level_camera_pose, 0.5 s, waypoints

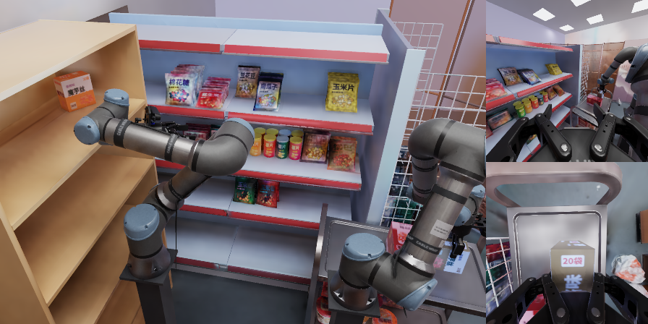R 852 1105 1049, 4 100 -2, -28 -1 -96, 67. L -188 630 1180, 90 19 40, 41 0 -91, 88. Camera 1272, 0 54 84, 100 0 0
R713776512504600498472499404067 L453657545590519540541500409088

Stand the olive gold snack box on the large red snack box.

R703751515546588487472500404027 L453658545590520540541500409087
